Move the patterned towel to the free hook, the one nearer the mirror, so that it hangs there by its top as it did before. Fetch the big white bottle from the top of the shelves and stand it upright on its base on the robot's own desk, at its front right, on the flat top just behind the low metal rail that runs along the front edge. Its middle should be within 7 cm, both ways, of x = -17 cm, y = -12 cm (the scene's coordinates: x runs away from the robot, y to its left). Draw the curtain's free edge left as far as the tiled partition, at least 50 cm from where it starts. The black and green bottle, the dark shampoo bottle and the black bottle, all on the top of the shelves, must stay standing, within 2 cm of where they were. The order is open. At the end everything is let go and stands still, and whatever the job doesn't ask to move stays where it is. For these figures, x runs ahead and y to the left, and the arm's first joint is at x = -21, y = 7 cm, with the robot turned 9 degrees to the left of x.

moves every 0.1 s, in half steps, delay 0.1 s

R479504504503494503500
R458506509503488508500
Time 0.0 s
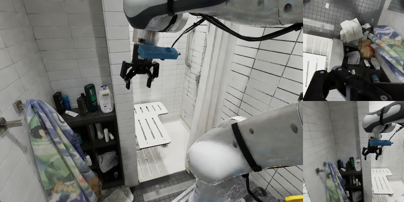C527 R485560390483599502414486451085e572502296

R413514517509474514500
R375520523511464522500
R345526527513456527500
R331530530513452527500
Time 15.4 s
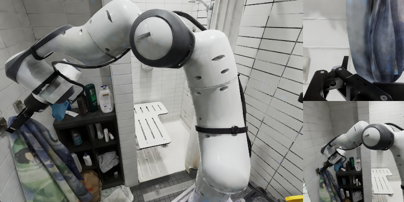C527 R361591374426564480527500404085e507506344

R593438543499514497500
R601444566499526497500
R590468592498544495500
R575492609496556494500
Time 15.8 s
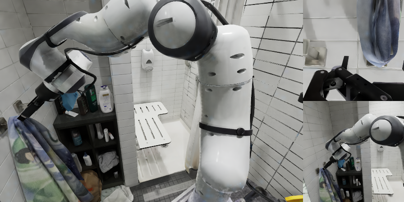C527 R372581382424563486519501402085e516501342

R557510615496564494500
R545520619495566496500
R538520621497566497500
R534520625497564497500
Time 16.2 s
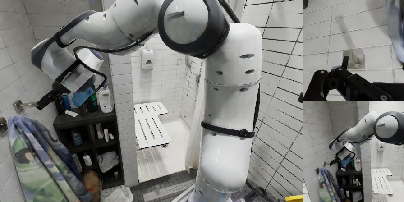C527 R382581400424564509487499401085e519499341

R527520627500564496500
R521522620500562496500
R508520587501546498500
R505520579502544501500
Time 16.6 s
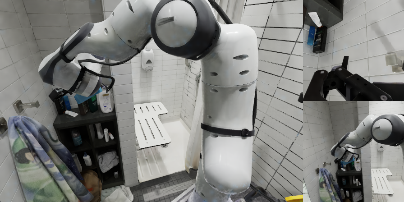C527 R389582419432567531456497410085e517500342

R500512560504534501500
R503510572504540500500
R497504557505530498500
R501500578507540499500
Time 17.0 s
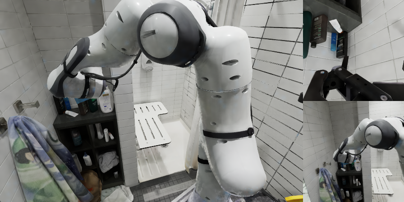C527 R393585430440568543439496421085e511502339

R500500597507548499500
R502498619508558497500
R498492630511560494500
R492488634514562493500
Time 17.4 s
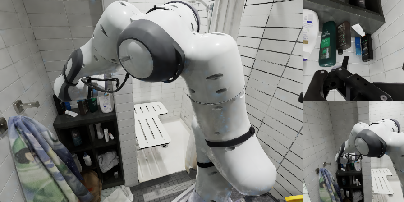C527 R400588443453570554420493440085e502507333

R487484635516564493500
R488484633518564492500
R489482631518564492500
R490484634516562491500
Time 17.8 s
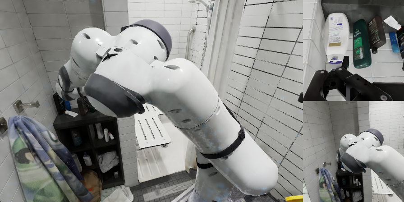C527 R405591462476573565404494471085e487522330

R493484637516562491500
R492482628515556489500
R489480618515552489500
R482478590515540489500
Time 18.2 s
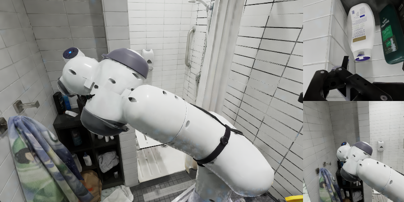C527 R411593481500574568400496504085e476539338

R474476565515528489500
R467474534517516490500
R463474513517506490500
R462474498514502491500
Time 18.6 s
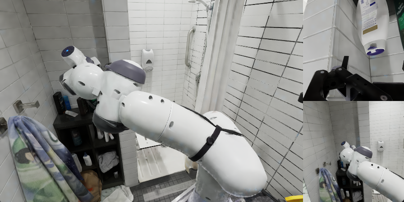C527 R413593493512573567402497520085e475548351

R465476490514500491500
R470474490514500491500
R473474493514500491500
R477482493512500492500
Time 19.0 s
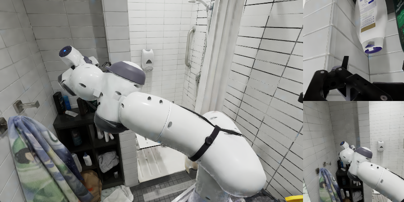C527 R411592493513572568402498521085e475549353

R483490493509500495500
R493496497506500496500
hold
R504498500
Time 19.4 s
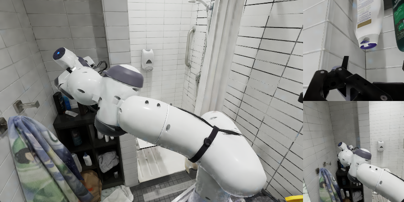C527 R408590492515568572402500521085e474552352

R504498500
R504498500
hold
hold
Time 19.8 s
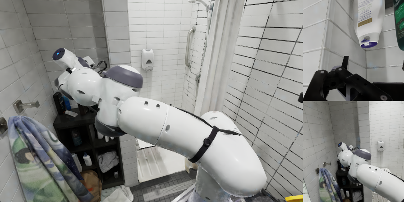C527 R408590492516567572402501521085e474552352

hold
hold
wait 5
R497500497
R497500497
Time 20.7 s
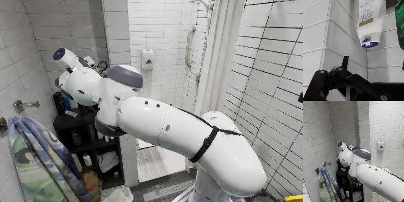C527 R409590493516568572402500521085e474552352

R497500497
hold
hold
hold
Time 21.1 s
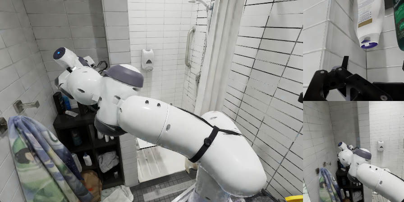C527 R408590492515568571402500521085e474551352

R503514514510496497489
R504526527521494496489
R506544545539490494489
R509560559553490491500
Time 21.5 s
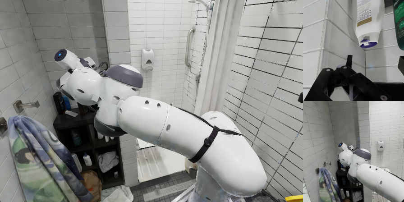C527 R408591494513565574402499519074e474553351

R511570569563490488500
R512570574568490486500
R509556575563490487500
R503546574556490488500
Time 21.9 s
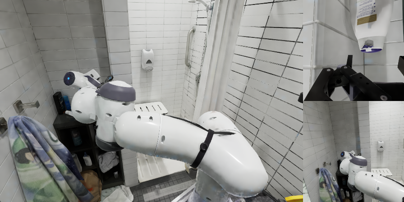C527 R411602503511545589401498514073e471566350

R496532569542492491500
R490524569530492495500e528568571
R480520565519492497500e534536582
R479518565512492498500
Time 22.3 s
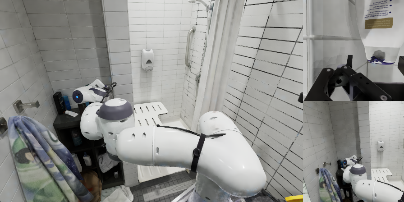C527 R414608512512526596401500512073e472580354

R477516558506494500500
R479522552504494500500
R480526535
R480528522e525512546
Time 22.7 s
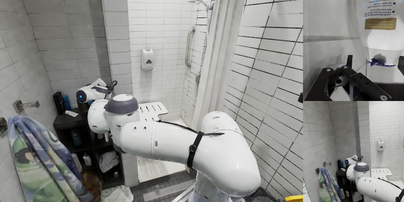C527 R414608520510524597401500511073e475581363

R483528510e518512531
R485528505
R488522504
R488518504
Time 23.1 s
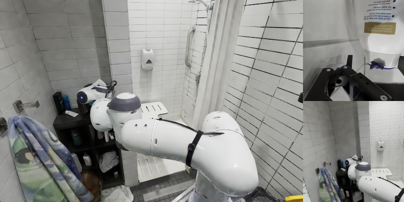C527 R413609521510523597400500510073e477581366

R490516504
R490514504
R493512501
R496508500
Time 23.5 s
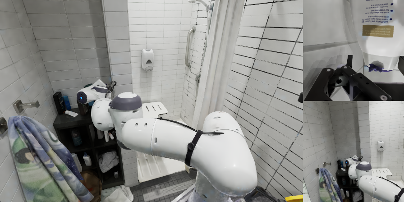C527 R412610522509523597400500510073e478581368

R496506499
hold
hold
R504500500
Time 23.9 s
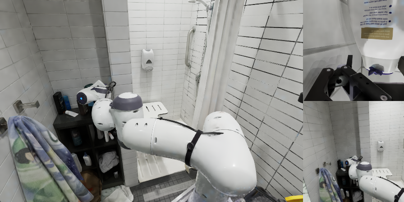C527 R411611522509523597400500509073e478582369

R504500500
R504500500
R504500500
hold
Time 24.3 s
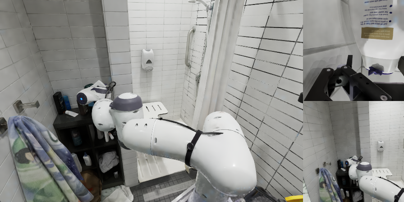C527 R412611522509522597400500509073e478582369

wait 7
R503502499499500502509
R503502499499500502509
R501502498499500502509
R497500497
R493494495
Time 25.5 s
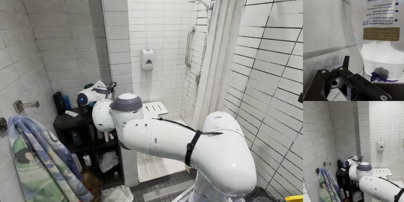C527 R413612522509522597400501510082e478583368

R493494495
R495494496
R496494499
R498494499
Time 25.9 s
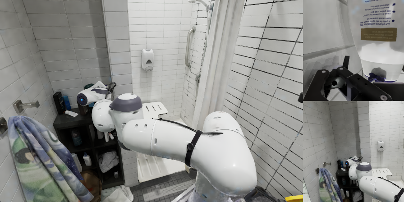C527 R412612522509522597400500509082e478583368

R499494502
R499494502
R499494502
R500496500
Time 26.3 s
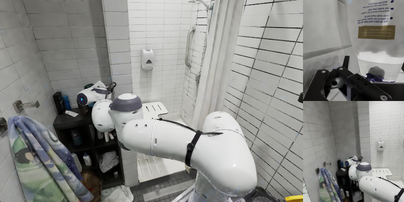C527 R412612522509522597400499509082e478583368

hold
hold
hold
hold
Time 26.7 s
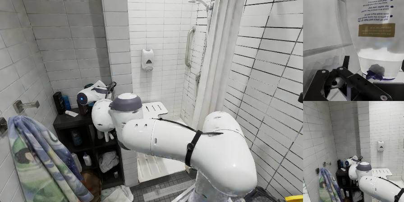C527 R412611522509522597400499509082e478582368

hold
hold
hold
hold
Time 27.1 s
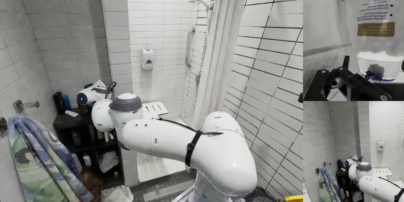C527 R412611522509522597400499509082e478582368

hold
R500502500499500497460
R500502500499500497460
R500502500498500499460
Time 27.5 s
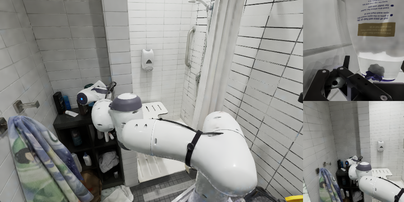C527 R412611522509522597400500509073e478582368

R500502500500500500460
R500500500500500500460
R500500500500500500460
R500500500500500500460
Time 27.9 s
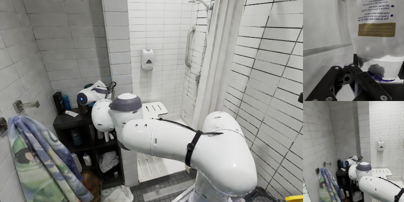C527 R412611522509522597400500509056e478582368

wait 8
R500482500
R501464498502502501490
R502456462
R502450425503506499490
R506454388503506499490e441446360
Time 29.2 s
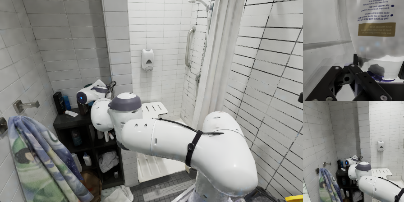C527 R412609520509522597400500509056e476581365

R509460364502508501490e444442338
R516466356502508501490
R525466357501508503490
R537462364504508501490
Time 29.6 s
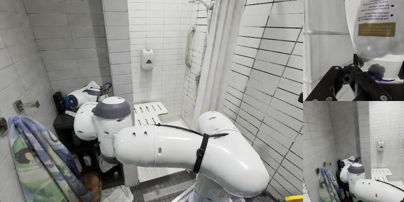C527 R410606501511523597401501511056e469575345

R544458369504510501490
R571454375506518502490
R593448380507526503490
R631442399507538503490e521446381
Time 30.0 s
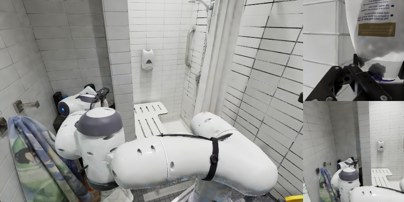C527 R415606480517524596401502517056e468571322

R655440413507546503490e524444402
R672442431507550505490
R678442442507552505490
R678440448507552505490
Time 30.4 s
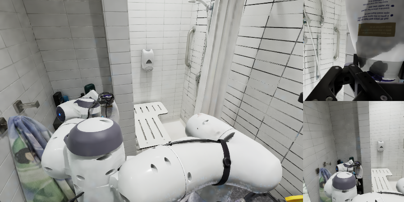C527 R438604465539523589408504539056e471567306

R673440448509554506490
R668442446509554506490
R665444443510554506490
R661446441510554506490
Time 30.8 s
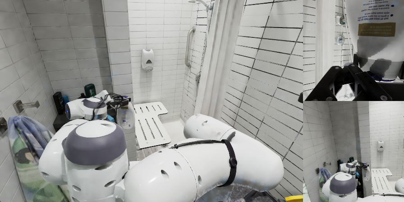C527 R467602456563522575423505563056e473564299

R662448440510554506490e512454492
R660452439510556508490e509454499
R659454436512556509490
R657456435512558509490
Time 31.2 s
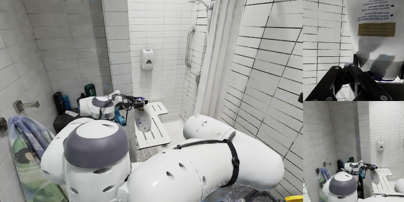C527 R494600445582520553445506583056e474562297

R653460434512560509490
R653464434512562509490
R652468438512564509490
R652472442513564510490
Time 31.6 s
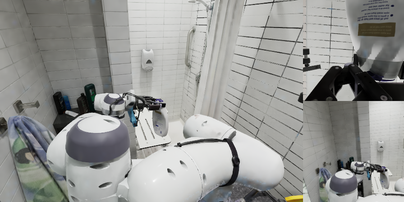C527 R520598432595518525473506596056e474560299

R652474442514566508490
R650476437514566508490e484456588
R646478431515566506490e486454594
R638480419517566507490
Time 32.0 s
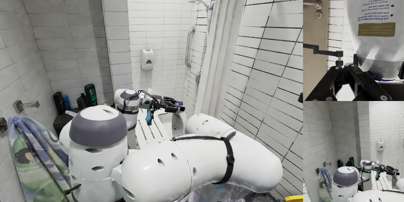C527 R546597420598517493506506600056e472560307

R631482410517564507490
R621484395516562504490
R612484385516558502490
R600486374516556502490
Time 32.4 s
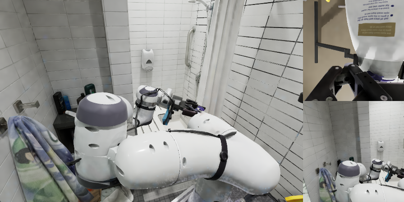C527 R569596403591517462538506592056e470558317

R589488368517552500490
R581490362515550500490
R576494358516548498490e510454530
R572496357516548498490e509454536
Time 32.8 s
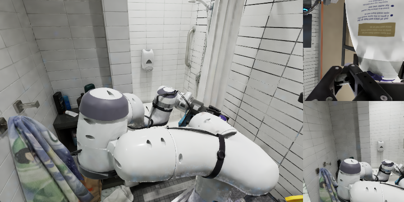C527 R584596380578517440560505580056e469557321

R572500357516548498490
R557522389516538498490
R545544425516528498490
R525558469514516497490
